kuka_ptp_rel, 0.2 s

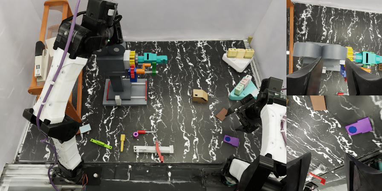R joints -21 64 53 -65 -9 34, 192 -331 125, 29 5 -96, -78 -57 -27, 59. L joints -33 104 143 -74 -29 -26, 380 134 406, 86 2 -51, 9 -99 11, 37. Camera -172 -4 921, 52 4 -85, 2 -100 -4

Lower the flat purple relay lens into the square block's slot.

R: PTP_REL {A1 -3.96, A2 0.83, A3 -1.01, A4 -1.23, A5 -0.61, A6 3.39}
R: GRIP(59.6)
L: GRIP(37.0)
